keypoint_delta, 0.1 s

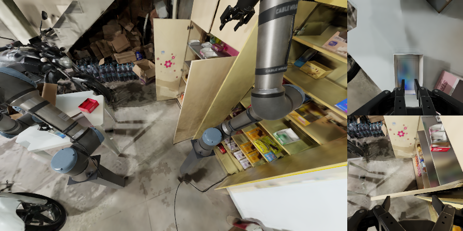R 309 171 737, -10 89 44, 97 0 23, 88. L -980 986 519, -1 100 0, 30 0 95, 24. Camera 1078, 8 79 61, 99 -11 0

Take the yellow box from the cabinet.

L528491524511500503505501495
